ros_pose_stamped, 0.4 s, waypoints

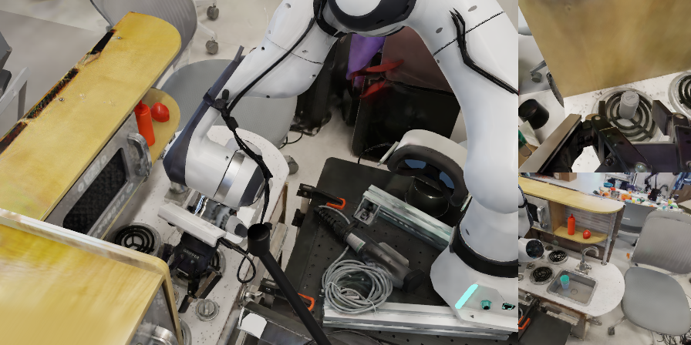R 530 211 117, 16 80 -58, 98 -20 -1, 56. Camera 174 659 1043, 25 -65 -72, -93 -36 0
pose: {position: {x: 0.5298, y: 0.2106, z: 0.1170}, orientation: {x: -0.691, y: -0.559, z: -0.353, w: 0.294}}
gripper: {position: 0.0557}

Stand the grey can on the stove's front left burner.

pose: {position: {x: 0.5302, y: 0.2117, z: 0.1157}, orientation: {x: -0.688, y: -0.563, z: -0.354, w: 0.289}}
gripper: {position: 0.0564}
